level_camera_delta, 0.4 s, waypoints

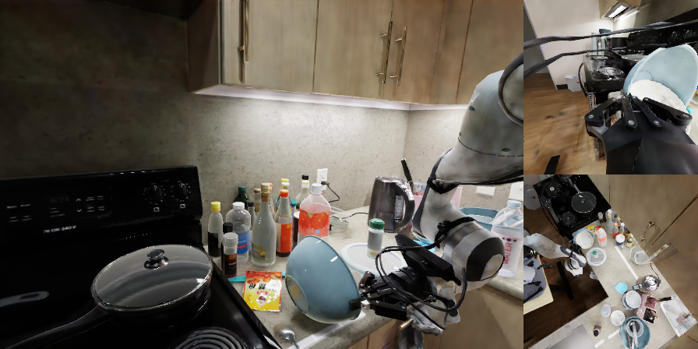R 208 379 482, -96 17 -22, -23 -6 97, 5. Camera 490, 0 20 98, 100 -2 0

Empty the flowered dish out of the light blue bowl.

R510499504491499513495
